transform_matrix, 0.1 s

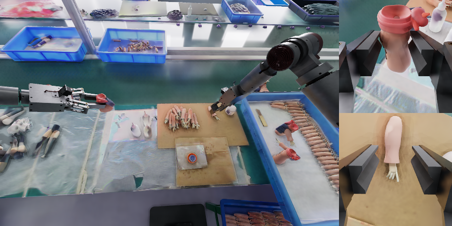R 551 -151 28, 20 8 -98, 35 -94 0, 37. L 549 358 109, 35 -72 -60, -90 -44 0, 32. Camera 205 115 563, 53 -6 -85, -5 -100 4
right matrix: 0.915 0.347 0.205 0.551 0.339 -0.938 0.078 -0.151 0.219 -0.002 -0.976 0.028; gripper: 0.037
left matrix: 0.269 -0.896 0.354 0.549 -0.534 -0.445 -0.719 0.358 0.802 0.004 -0.598 0.109; gripper: 0.032

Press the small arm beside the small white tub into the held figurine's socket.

right matrix: 0.922 0.332 0.199 0.552 0.324 -0.943 0.070 -0.145 0.211 -0.001 -0.978 0.018; gripper: 0.038
left matrix: 0.269 -0.896 0.355 0.549 -0.534 -0.445 -0.719 0.358 0.802 0.004 -0.597 0.109; gripper: 0.000
